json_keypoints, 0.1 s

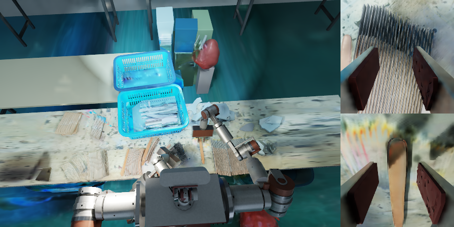R 467 -202 33, -20 0 -98, -2 -100 1, 37. L 345 7 96, 37 -37 -85, -71 -70 0, 31. Camera -82 42 1402, 51 -1 -86, -6 -100 -2
{"right": {"points": [491.2, -201.3, 150.4, 467.3, -173.5, 32.6, 465.9, -230.1, 33.2]}, "left": {"points": [300.8, 51.8, 197.8, 326.9, -11.1, 95.7, 363.2, 24.8, 95.6]}}

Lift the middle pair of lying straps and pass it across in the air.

{"right": {"points": [485.1, -205.1, 159.1, 461.2, -176.8, 41.6, 459.4, -232.7, 41.8]}, "left": {"points": [300.8, 51.8, 197.7, 327.2, -10.7, 95.6, 362.8, 24.5, 95.5]}}
